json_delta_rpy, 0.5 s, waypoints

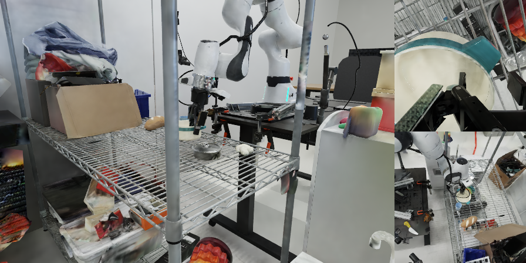R 641 53 40, 17 -7 -98, 33 94 -1, 50. Camera 1252 810 293, -62 -74 -25, -77 64 0

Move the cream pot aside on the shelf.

{"arm": {"position": {"x": 7.8, "y": 0.8, "z": -1.6}, "rotation": {"roll": 0.1, "pitch": -1.5, "yaw": 0.0}}}
